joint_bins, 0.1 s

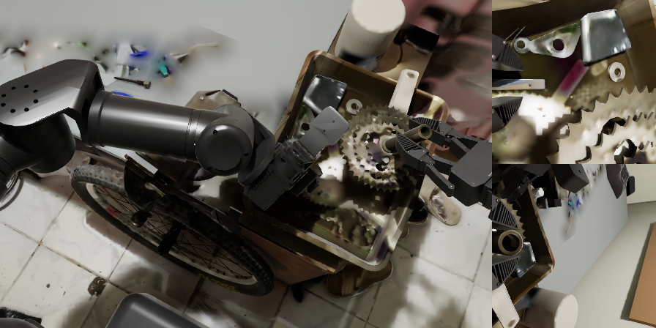R joints -92 -64 98 -81 -71 4 51, 581 -226 958, 34 84 -41, 93 -37 1, 29. L joints -81 10 -90 -82 128 32 67, 519 -97 794, 48 -13 -86, -35 -94 -5, 30. Camera 233 -100 1569, 28 13 -95, 46 -89 1

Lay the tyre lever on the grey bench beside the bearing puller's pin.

128 128 128 128 128 128 128 0 128 127 127 130 127 128 127 85
